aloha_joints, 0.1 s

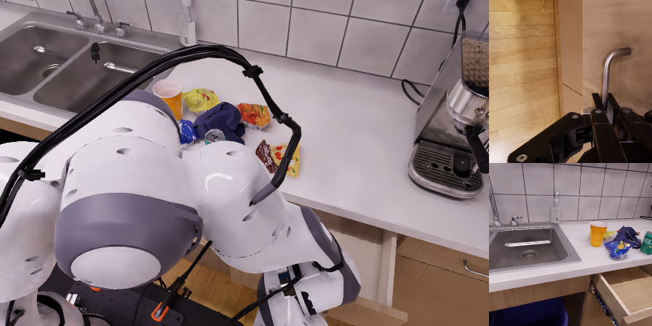R joints -51 34 -9 -128 88 150 -55, 288 -433 65, 48 1 -88, 88 3 48, 9. Camera 3 -385 942, 59 24 -77, 38 -92 0
[-0.888, 0.601, -0.165, -2.243, 1.528, 2.622, -0.961, 0.10]

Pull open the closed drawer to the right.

[-0.884, 0.595, -0.173, -2.247, 1.486, 2.624, -0.931, 0.00]
